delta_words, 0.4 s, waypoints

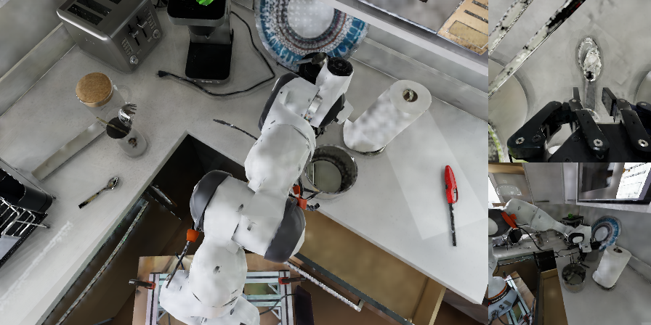R 241 966 483, 0 100 0, -5 0 100, 36. Camera 1015, 0 94 34, 100 0 0

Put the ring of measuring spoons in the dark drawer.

R right 8 down 37 away 7 ccw 2 tipleft 1 close 1
